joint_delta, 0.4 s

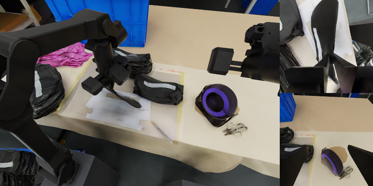R joints 0 70 72 -43 0 -1, 354 -231 276, 76 -1 -64, 0 -100 1, 86. L joints -13 101 87 -79 0 98, 304 161 130, -5 2 -100, -93 35 5, 7. Camera 11 -30 543, 57 14 -81, 23 -97 -1

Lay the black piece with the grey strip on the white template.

R500500500500500500501 L496466447519501469493
